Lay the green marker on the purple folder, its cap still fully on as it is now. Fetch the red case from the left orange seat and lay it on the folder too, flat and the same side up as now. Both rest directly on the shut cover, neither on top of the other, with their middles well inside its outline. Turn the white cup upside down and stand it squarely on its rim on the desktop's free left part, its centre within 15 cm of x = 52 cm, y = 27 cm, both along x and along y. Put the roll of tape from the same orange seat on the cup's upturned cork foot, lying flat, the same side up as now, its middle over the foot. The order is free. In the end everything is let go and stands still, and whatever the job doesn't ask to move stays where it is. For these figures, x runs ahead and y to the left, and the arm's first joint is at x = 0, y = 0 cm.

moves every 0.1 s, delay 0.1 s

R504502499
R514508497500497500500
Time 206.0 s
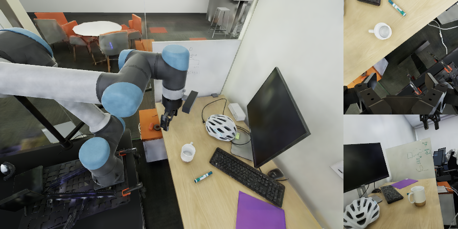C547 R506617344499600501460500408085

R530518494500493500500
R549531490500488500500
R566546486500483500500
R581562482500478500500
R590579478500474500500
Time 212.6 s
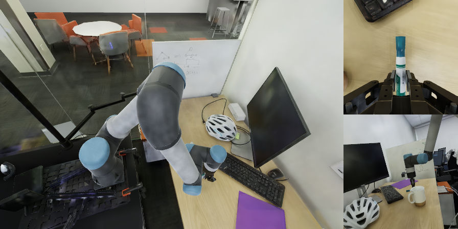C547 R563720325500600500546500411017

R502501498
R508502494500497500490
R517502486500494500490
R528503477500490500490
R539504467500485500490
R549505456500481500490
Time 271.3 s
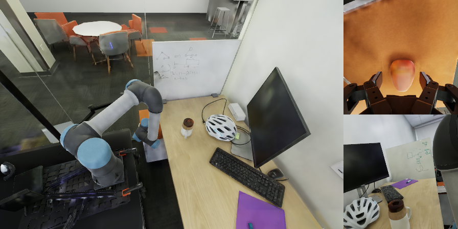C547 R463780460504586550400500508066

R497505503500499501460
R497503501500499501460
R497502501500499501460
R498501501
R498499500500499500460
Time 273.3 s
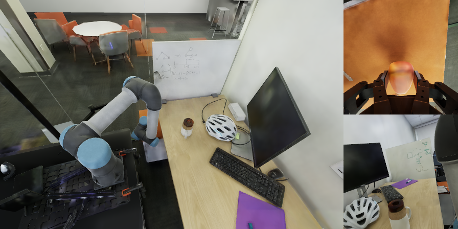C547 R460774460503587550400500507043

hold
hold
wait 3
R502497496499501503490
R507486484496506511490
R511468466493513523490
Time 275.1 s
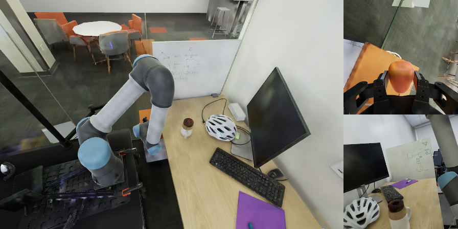C547 R457728427456572553453431555043

R495482492501507509490
R498491496500504504490
R499496499
hold
hold
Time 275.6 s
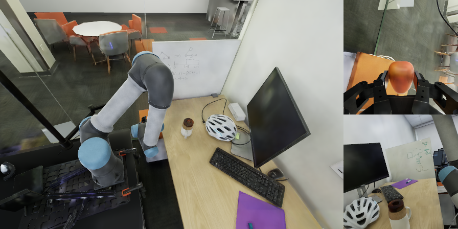C547 R455722424453567557466426559043

hold
R510499497500502499490
R536495487498508495490
R573490470495517489490
R611483446490527483490
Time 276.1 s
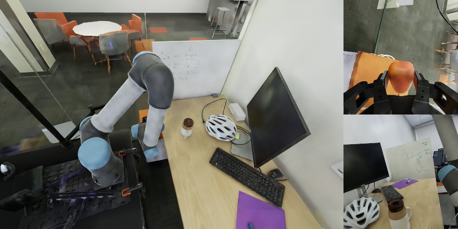C547 R458721423455568558467427560043

R597485450491524485490
R616479427487531482490
R586484441490524487490
R601478416487531485490
R575483433490524488490
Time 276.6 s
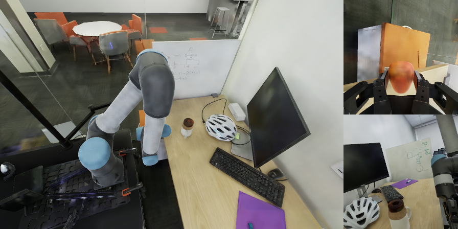C547 R488716407483579559475438575043

R586478409486530486490
R585474393484534486490
R567479410487528489490
R559478408487528489490
R543482425490522492490
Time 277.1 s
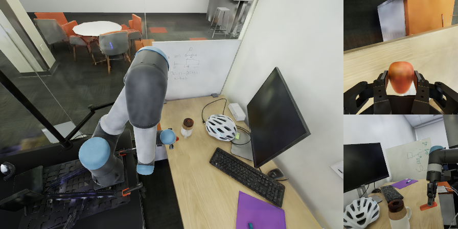C547 R513709381512586549493451587043

R528487446492516494490
R517492465495510496490
R509496481497505498490
R504498491
R502499496
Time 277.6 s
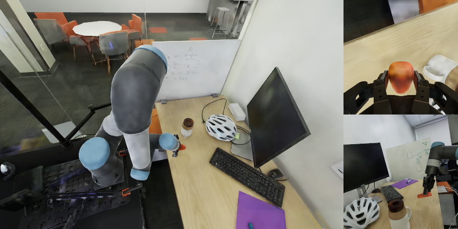C547 R522706365524588540504458591043

R501500498
hold
hold
R506502497499500500490
R521506489497501499490
R545511477495504498490
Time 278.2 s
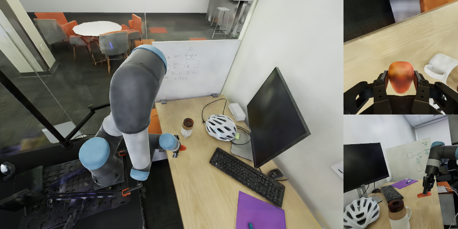C547 R523705364525589539505459591043

R573517461492506497490
R601522443488509495490
R625525426485511494490
R602520438488509495490
R613521427486511495490
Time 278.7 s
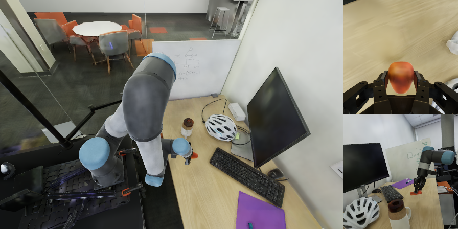C547 R545710352531591528509467594043

R622520416485513494490
R598516431488511496490
R608516418486513495490
R613514409485514494490
R589511426488511495490
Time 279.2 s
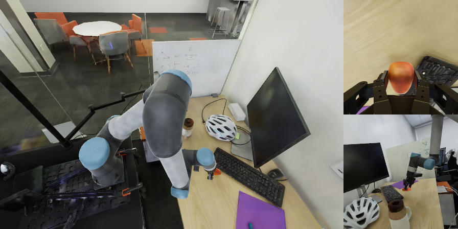C547 R579715329538592511519480596043

R594510417487513495490
R592508412487513495490
R592506408486514495490
R571505427489511496490
R562503432490511496490
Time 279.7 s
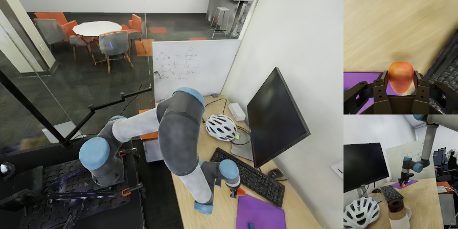C547 R608718303544590492531493595043

R550502443492509496490
R539502454494507497490
R527502469496505498490
R516503481497503499490
R508503491
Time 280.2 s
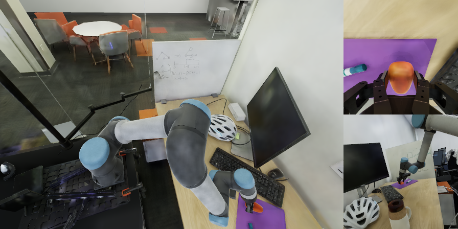C547 R622717287546587481540499592043

R504504496
R501504498
R501504500
R500503500
R500502501
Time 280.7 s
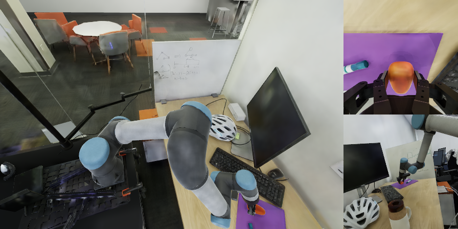C547 R624718285546587479541500591043

hold
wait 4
R500505500
R500511500
R500514500
R500514500
